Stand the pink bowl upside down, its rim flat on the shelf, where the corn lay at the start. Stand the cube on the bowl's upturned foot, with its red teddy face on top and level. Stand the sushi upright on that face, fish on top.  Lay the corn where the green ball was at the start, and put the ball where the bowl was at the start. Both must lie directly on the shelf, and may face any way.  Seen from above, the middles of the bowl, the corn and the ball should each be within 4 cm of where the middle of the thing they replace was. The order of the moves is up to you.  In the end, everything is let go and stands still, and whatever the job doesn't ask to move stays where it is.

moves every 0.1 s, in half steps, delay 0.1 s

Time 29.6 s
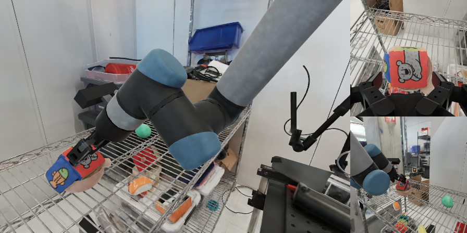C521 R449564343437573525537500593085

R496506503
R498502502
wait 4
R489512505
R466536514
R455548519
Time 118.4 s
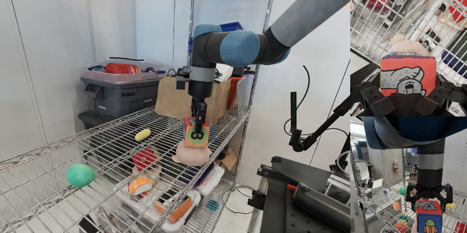C521 R521564385497600499498501600085

R485418488502466498471
R475404477502452496471
R462398465502440496490
R462412463502444496483
R464428465502450496500
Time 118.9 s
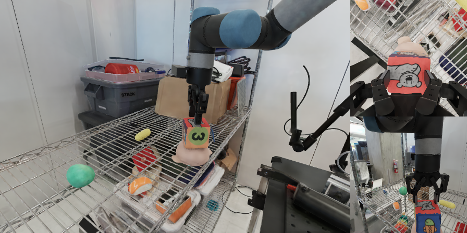C521 R519554383498600499481501598058

R471448474502462498500
R478462481502474498500
R485474488502484500500
R491482493502490500500
R492488497
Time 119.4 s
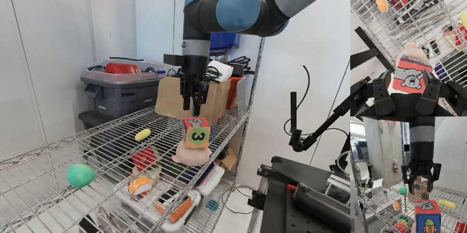C521 R515547379499600499463501593056

R494490499
R496492500
R496492500
R496494500
R496494500
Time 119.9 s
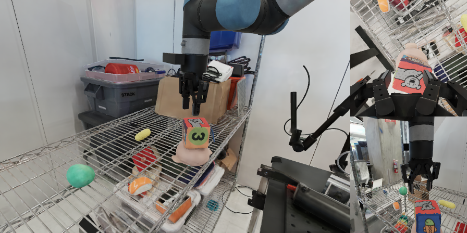C521 R515546379499600499461501592056

hold
hold
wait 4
R478522485
R420570444500496500500
R353634381500490498500
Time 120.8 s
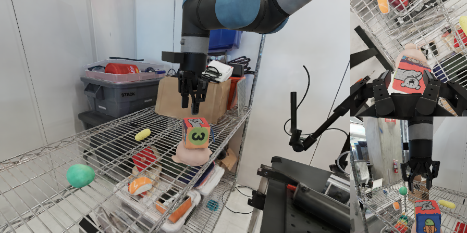C521 R513546378499600500461500592056

R365626387500490498500
R333666334500486498500
R378630366498490498500
R373648337498488498500
R396632350498490498500
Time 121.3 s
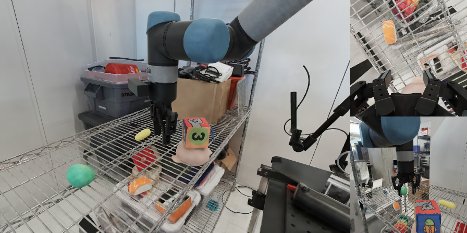C521 R492564360499600500456499590056

R424602382498492498500
R454572420
R478544453
R493526475
R500518486
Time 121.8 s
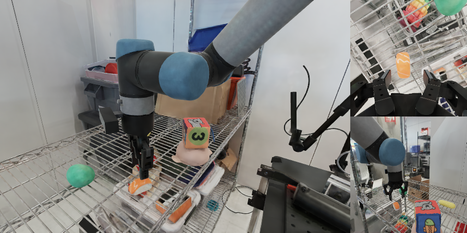C521 R480577345500600500453500588056

R503512492
R503510494
R504506497
R502504498
hold
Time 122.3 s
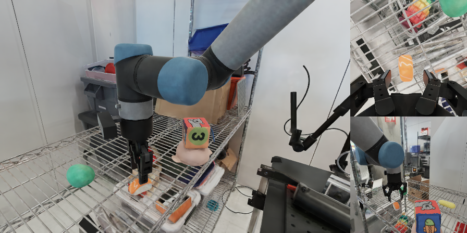C521 R480579344500600500453500588056

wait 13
R498516500500498502500
R499550496500492502500
R499568494500490500500
R501564494500490500500
R503548494500494500500
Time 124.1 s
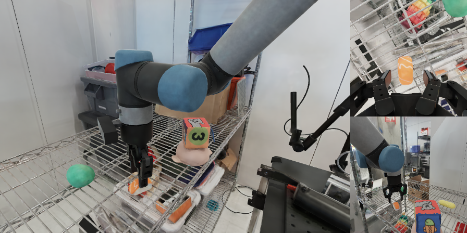C521 R480583344500600500451500587056

R503532492
R503520492
R503514492
R503510492
R503508494
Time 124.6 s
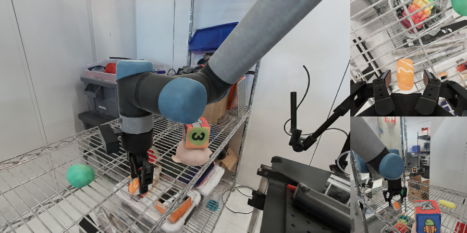C521 R480587344499600500449500586056

R501506494
R500504496
hold
hold
hold
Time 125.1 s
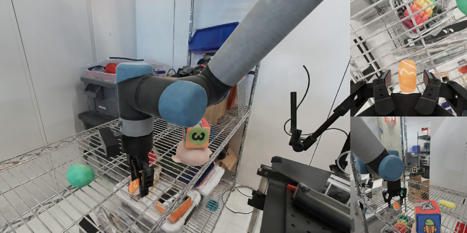C521 R480588343500600500449500586056

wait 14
R500498502500500500460
R500498502500500500460
R500498502500500500460
hold
R500498502500500500460
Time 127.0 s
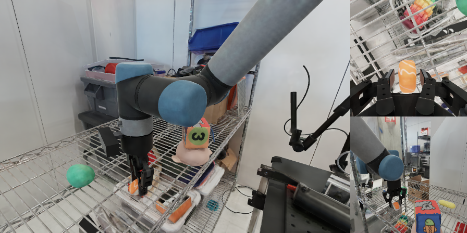C521 R480588343500600500449500586037

R500500500500500500470
R500500500500500500473
R500500500500500500473
R500500500500500500473
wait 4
R500482500
R500462500
R509428509500516500490
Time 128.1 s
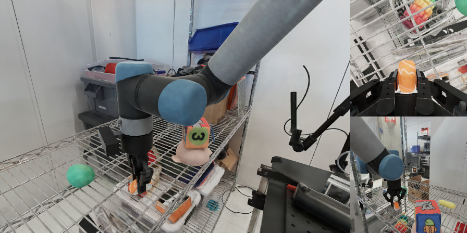C521 R480587343500600500449500586026

R518400518500532500490
R531384530500544500490
R541376541500550500490
R552376553500540500490
R559376560500528500490
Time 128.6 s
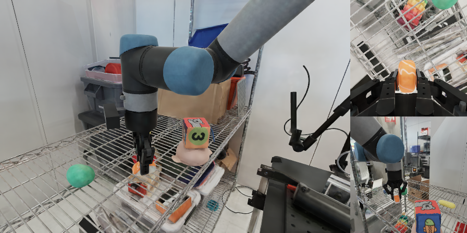C521 R483573346500600500463500593026

R564380566500516500490
R570384569500508500490
R559406560
R548426548
R534450532
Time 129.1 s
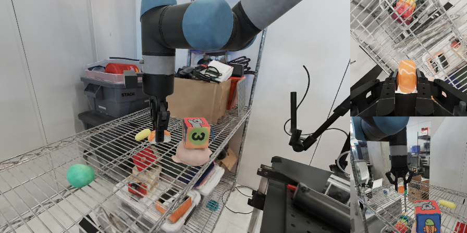C521 R493556356500600500472500596026

R522468521
R513482512
R507490507
R503494504
hold
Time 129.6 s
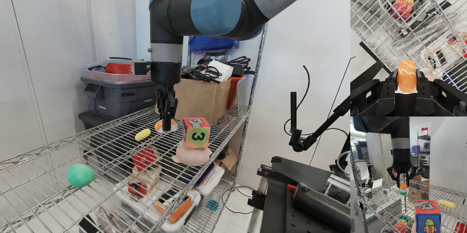C521 R496551359500600500472500596026

hold
hold
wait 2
R526500533
R590500604
R657498667
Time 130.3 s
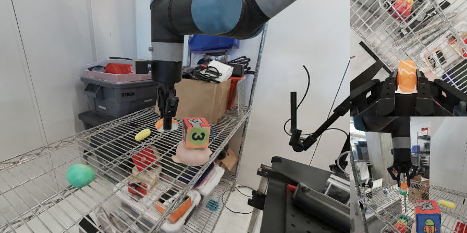C521 R497550360500600500472500596026

R645498651
R648500639
R604502591
R570502555
R539504527
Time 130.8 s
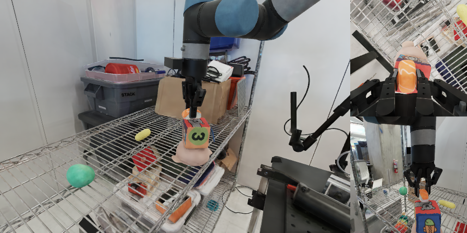C521 R516549381500600500472500596026

R521504511
R510504501
R506504499
R502504496
R500504496
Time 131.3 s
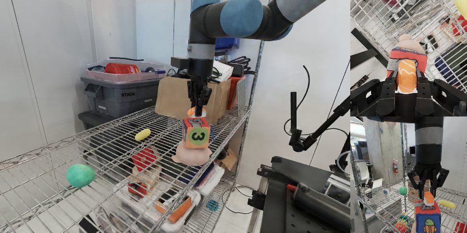C521 R520549384500600500472500596026

R500502498
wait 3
R498506502
R498512502
R498520502
R500526500
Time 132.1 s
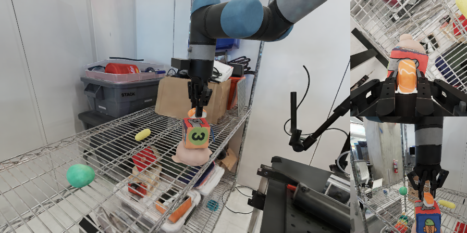C521 R520550384500600500472500596026

R500526500
R500524498
R500518498500500500520
R500512498500500500520
R500510500500500500520
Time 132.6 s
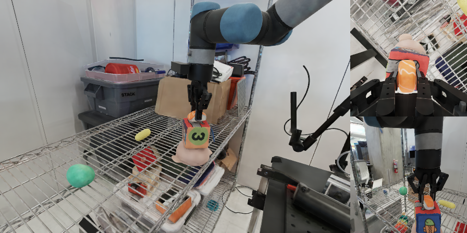C521 R520553384500600500472500596026

R500508500498500500520
R500506500498500500516
R500506500
hold
hold
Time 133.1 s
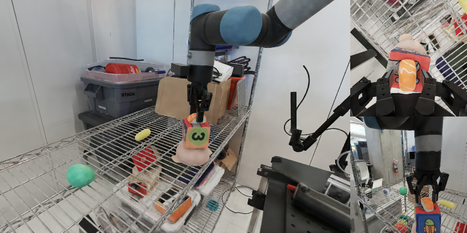C521 R520554384500600500472500596046

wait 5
R500484500
R500468500
R500442500502500500539
R500418500502500500539
R500400500502500500539
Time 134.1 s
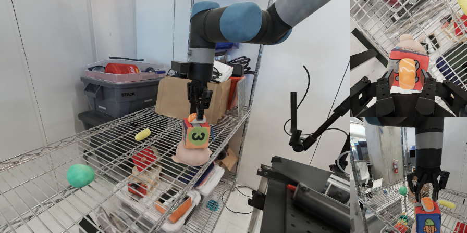C521 R520551384500600499472501596046

R500388500502500500539
R498400498500500500527
R498414498500500500513
R500436498
R500456498
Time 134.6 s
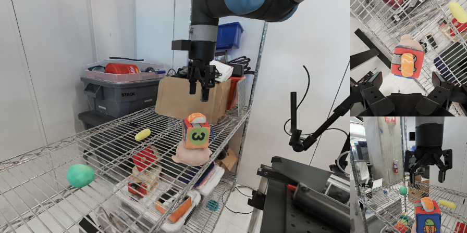C521 R520537384500600499472501596085

R498472498
R498482500
R498488500
R498492500
R498494500
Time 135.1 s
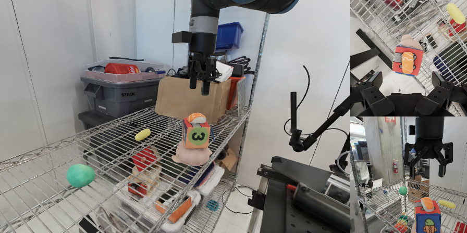C521 R520533384500600499472501596085

R500494498
R500496498
hold
hold
hold
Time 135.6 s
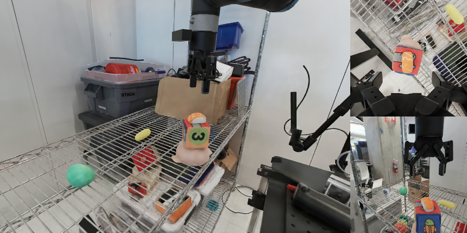C521 R520532384500600500472500596085

hold
hold
hold
hold
hold
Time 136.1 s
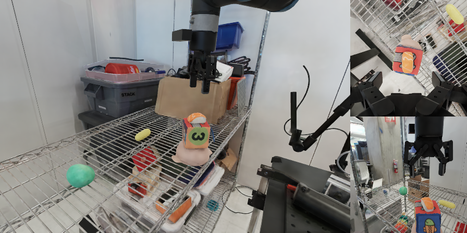C521 R520532384500600500472500596085

hold
hold
hold
hold
hold
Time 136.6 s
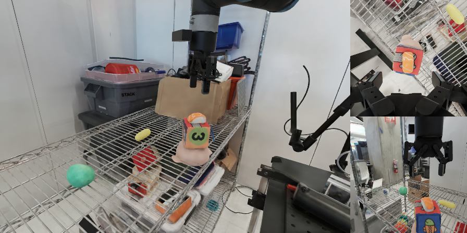C521 R520532384500600500472500596085

hold
hold
hold
hold
hold
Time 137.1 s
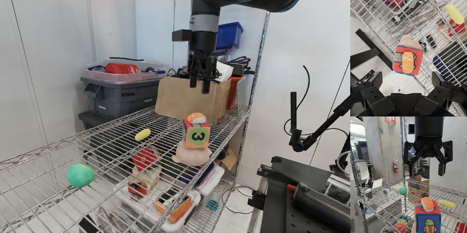C521 R520532384500600500472500596085

done
